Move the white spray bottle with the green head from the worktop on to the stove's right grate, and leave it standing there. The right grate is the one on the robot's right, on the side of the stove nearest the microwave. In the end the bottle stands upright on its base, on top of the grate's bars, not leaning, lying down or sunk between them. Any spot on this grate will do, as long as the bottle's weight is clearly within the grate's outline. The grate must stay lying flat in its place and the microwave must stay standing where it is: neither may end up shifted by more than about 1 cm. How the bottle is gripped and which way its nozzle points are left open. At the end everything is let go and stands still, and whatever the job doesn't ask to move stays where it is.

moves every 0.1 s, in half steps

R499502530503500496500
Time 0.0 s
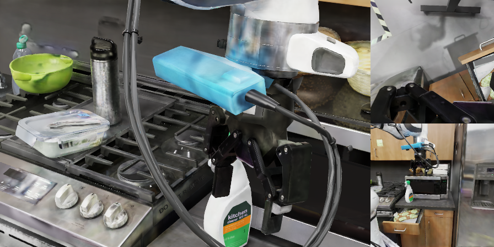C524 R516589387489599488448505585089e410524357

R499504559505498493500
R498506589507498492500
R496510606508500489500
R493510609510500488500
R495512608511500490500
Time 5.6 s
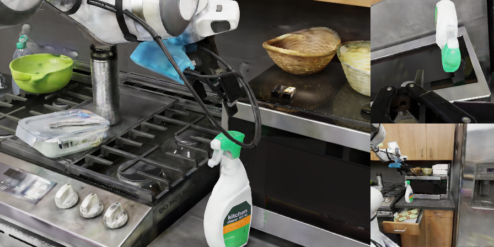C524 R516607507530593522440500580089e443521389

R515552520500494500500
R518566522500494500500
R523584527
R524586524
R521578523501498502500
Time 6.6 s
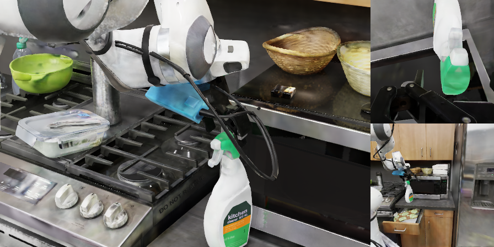C524 R522627513529593524437499578089e456525398

R512526505
R512524505
R510522506
R509522504
R507522505
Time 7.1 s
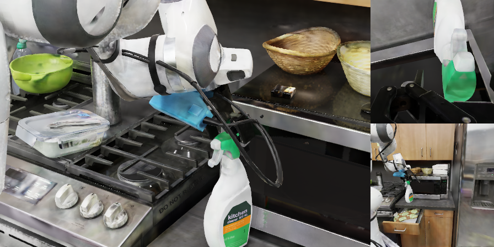C524 R523631514529593524437499578089e458526400

R506516504
R504510503
R503506501
hold
hold
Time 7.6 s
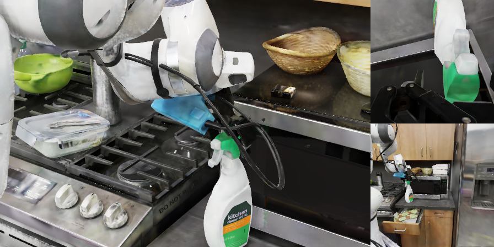C524 R524633515529593524437499578089e459527401

hold
hold
hold
hold
hold
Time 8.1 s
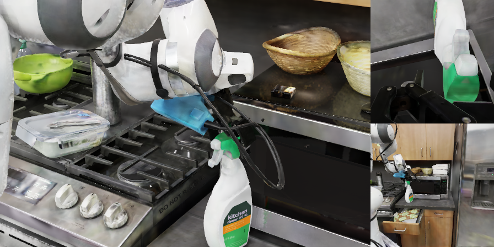C524 R524633515529593524438500578089e459527401

hold
R500500500500500500460
R500500500500500500460
R500500500500500500460
R500500500500500500460
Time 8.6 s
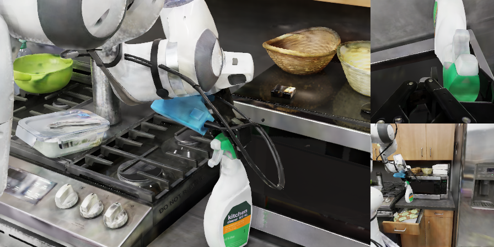C524 R524633515529593524438500578055e459527401

R500500500500500500460
R500500500500500500460
R500500500498500501464
R500500500498500501464
R500500500498500501464
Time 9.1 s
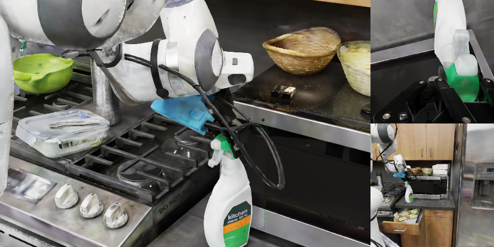C524 R524633515529593524438500578035e459527401

hold
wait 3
R495468494
R489434488
R478390484500488500490
R468346481502478499490
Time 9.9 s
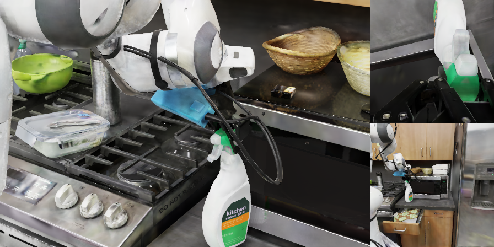C524 R523628515527594523436500577035e458526400

R473362478503480496490
R458358479502472495490
R441362485503462496490
R426388504502458499490
R418408520504460498490
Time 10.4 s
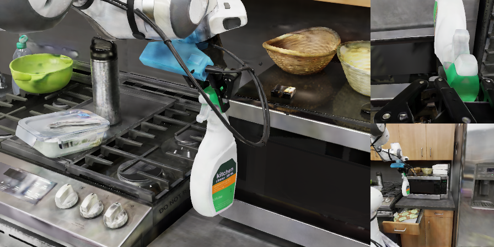C524 R516608515523593527424500565035e448522393

R414428531504462498490
R435452527504472498490
R440464536502474499490
R442470545502472499490
R436472560503468501490
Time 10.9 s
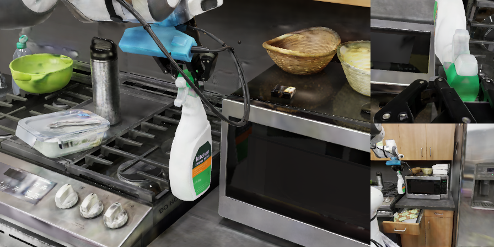C524 R502602522519593531413501549035e445522393

R450476555505474502490
R450478564505472502490
R452480572505470502490
R447480581504466503490
R457478569504472503490
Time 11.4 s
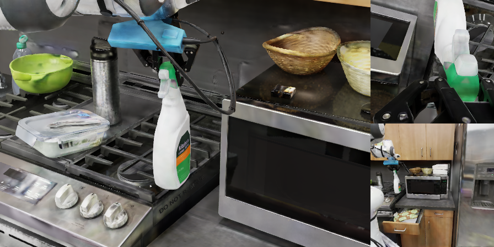C524 R492602533512593534406500534035e448523397

R459478573503472501490
R459478577504470500490
R455478586504466498490
R465478572504472498490
R465480576504472498490
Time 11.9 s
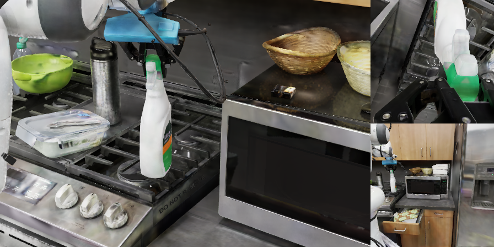C524 R484602545506593535402499518035e453528405

R465480581504470498490
R461478585504468498490
R464478575504472498490
R467478571504478500490
R474478563504482500490
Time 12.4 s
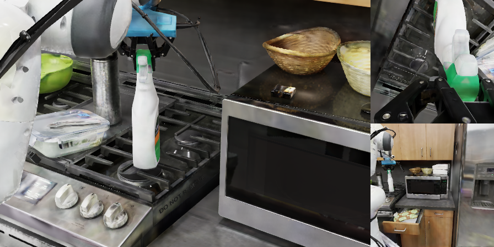C524 R477602557501594535400499504035e458534414

R477476555504484498490
R478474549504486498490
R479474542504486498490
R483474536505488497490
R485474532505490497490
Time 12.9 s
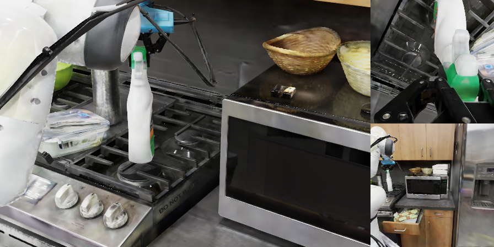C524 R474603563499594535400499499035e460539420

R487474527505490497490
R486474525504490498490
R486474525504490498490
R489474522504492498490
R491476518504492498490
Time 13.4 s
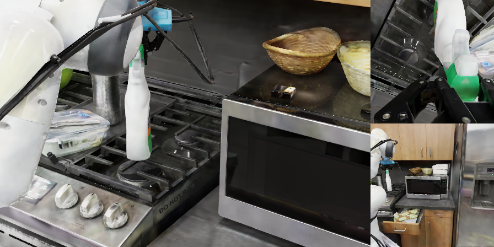C524 R472603566498594535400499497035e460541423

R494476514505494497490
R496476509505494497490
R495474507505494497490
R495474507505494497490
R495476507504494498490
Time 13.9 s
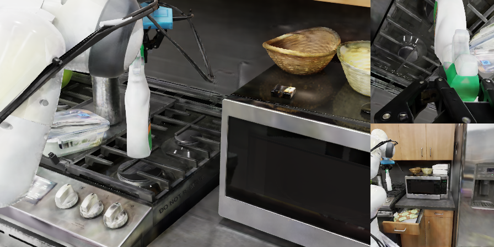C524 R472601568498593536400499496035e460542424

R495482503
R496490500
R496498497
R497500495
R499502494
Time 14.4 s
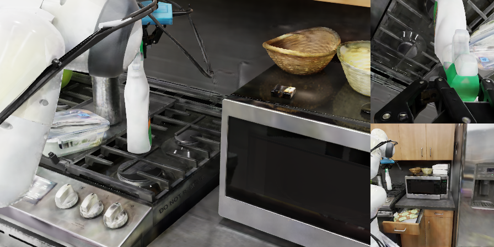C524 R472599568498593537400500494035e460542424

R500500496
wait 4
R497506508
R493514517
R493514517
R493522522
R496528522
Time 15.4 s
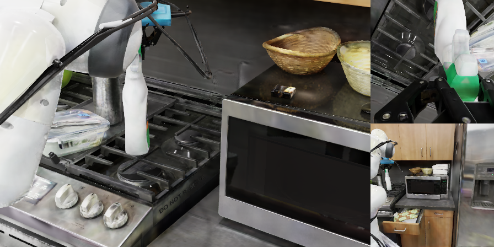C524 R471601568497593536400499493035e460542424

R498532523
R501526524
R503524523
R505522522
R505524522505502497490
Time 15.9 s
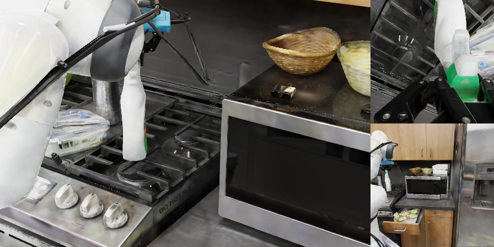C524 R470604569496594535400498493035e460543426

R507526521504502495490
R506526520504502495490
R505522518504502495490
R504518516504504495490
R505514513504504495490
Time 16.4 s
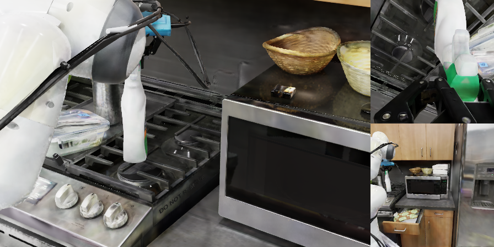C524 R470606570496593535400498493035e461544426

R505512513504504495490
R505512511503504496490
R505512511503504496490
R503512510
R502510508
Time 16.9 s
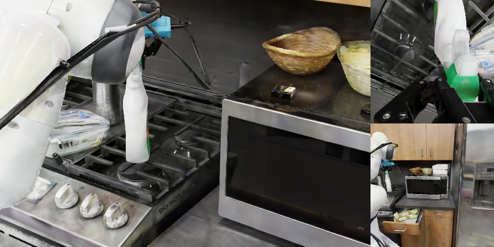C524 R471607571497593537400500494035e460544427

R500506504
hold
hold
hold
hold
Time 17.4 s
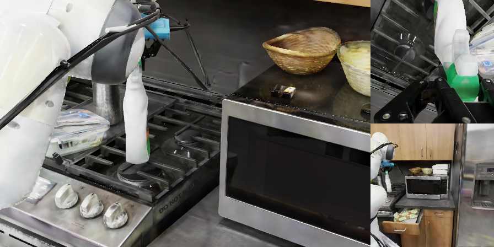C524 R471608571498593537400500495035e460545427

R501498497500500500540
R499498498500500500540
R499498498500500500540
R500500496500500500540
R499504494498500501532
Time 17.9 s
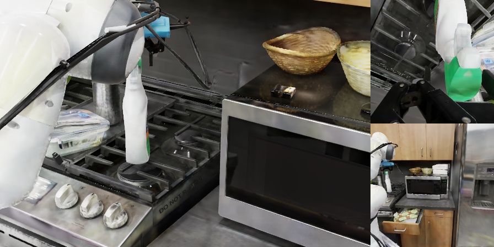C524 R471607572498592538400500495076e460545427

R499508494498500501518
R499508494498498501506
R499508494
R499508494
R500506496
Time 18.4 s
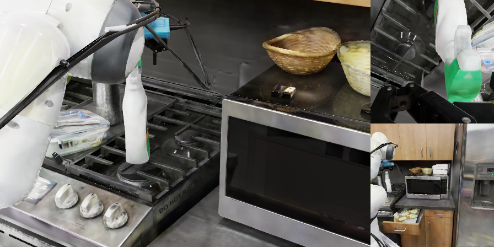C524 R471607572498593538400500495088e460545427

R500504496
hold
hold
hold
R498466488
R499436476
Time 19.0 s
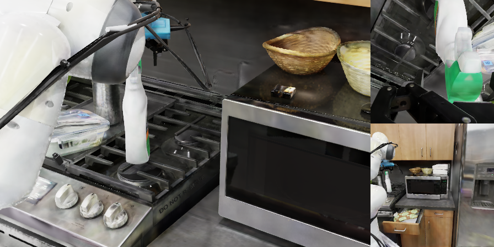C524 R471607571498593538400500495088e460544426

R500408462
R499394451
R498390447
R498394447
R496428462
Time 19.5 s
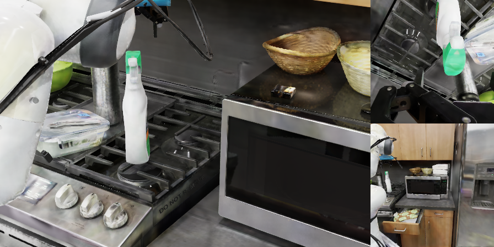C524 R472587564499592538400501495088e458537420

R497462477
R495490491
R496504497
R496508500
hold
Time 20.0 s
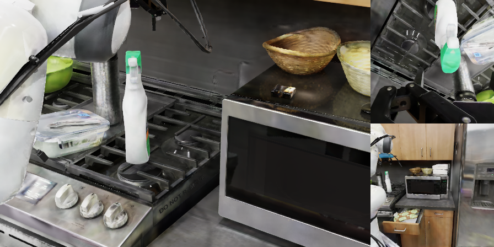C524 R471585562498593537400501494088e457535418

hold
R502498504
R502498504
R502498504
R502498504
R502498504
R502498504
R502498504
R500498504
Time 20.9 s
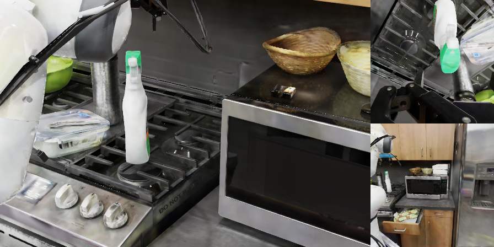C524 R471584562498593537400500494088e457536418

R500498504
hold
hold
hold
hold
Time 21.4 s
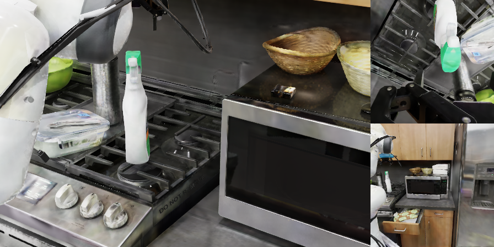C524 R471584562497593537400499494088e457536418

hold
hold
hold
hold
hold
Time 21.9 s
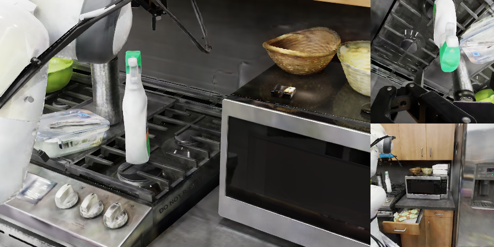C524 R471584562497593537400499494088e457536418

done
